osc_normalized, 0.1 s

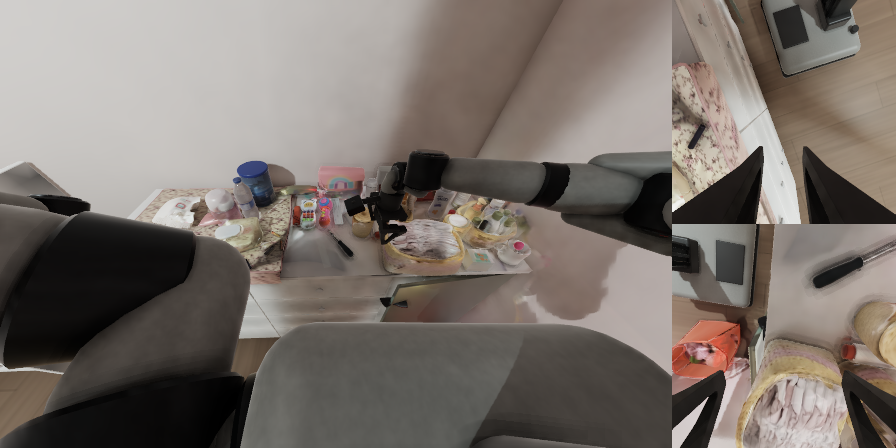R 441 -63 197, -2 9 -100, 98 18 0, 89. L 295 384 166, -11 -33 -94, -95 31 0, 29. Base. Camera 65 60 604, 70 0 -72, 0 -100 1

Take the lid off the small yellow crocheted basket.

[0.000, 0.000, 0.000, 0.000, 0.000, 0.000, -0.98, 0.000, 0.000, 0.000, 0.000, 0.000, 0.000, 0.33, 0.029, 0.005, -0.002]
